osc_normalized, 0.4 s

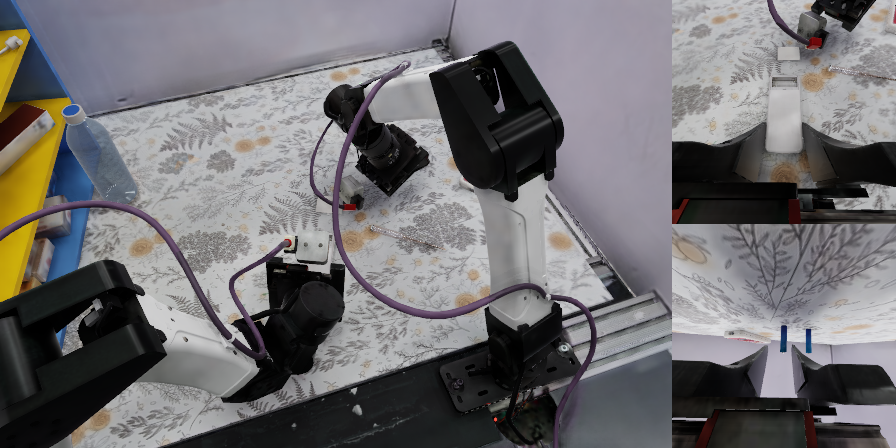R 402 -321 40, 16 -47 -87, 94 35 -2, 38. L 225 -69 23, 86 -38 -36, -40 -92 0, 54. Camera -137 3 702, 55 -17 -82, -31 -95 0

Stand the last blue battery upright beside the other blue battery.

[-0.001, 0.076, 0.142, 0.061, -0.051, -0.207, 0.02, 0.000, 0.000, 0.000, 0.000, 0.000, 0.000, 0.06]
